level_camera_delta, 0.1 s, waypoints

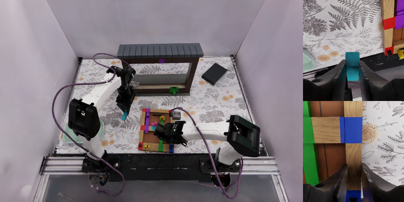R 92 920 318, 4 87 49, 100 0 -8, 20. L -151 813 433, 9 99 -7, 94 -10 -31, 20. Camera 949, -2 86 51, 100 2 0

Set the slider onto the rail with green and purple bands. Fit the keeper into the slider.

R507509494498499498480 L558518514501490503480
